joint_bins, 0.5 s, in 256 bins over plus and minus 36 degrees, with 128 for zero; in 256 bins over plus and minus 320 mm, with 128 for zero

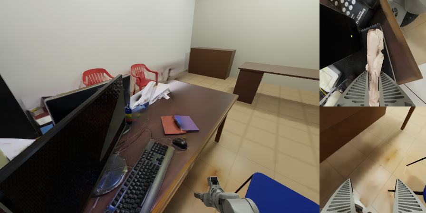R joints -67 -1 0 -102 0 -54 -1, 448 -245 -173, 52 -3 -85, -1 -100 3, 119. L joints -118 44 -64 -143 -6 7 43, -104 528 143, 14 24 -96, -91 -35 -22, 26. Base. Camera 46 27 670, 86 0 -50, 0 -100 0

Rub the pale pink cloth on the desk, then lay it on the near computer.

128 128 128 128 128 128 128 252 121 129 130 129 128 132 125 32 128 128 128
